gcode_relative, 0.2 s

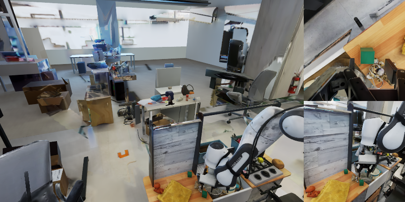R 518 169 90, -1 1 -100, 57 82 0, 52. Camera 4 646 972, 89 -21 -41, -23 -97 0

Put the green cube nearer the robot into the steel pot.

G91 G1 X0.0 Y-0.1 Z-5.4 A0.0 B0.0 C0.0 S51.5
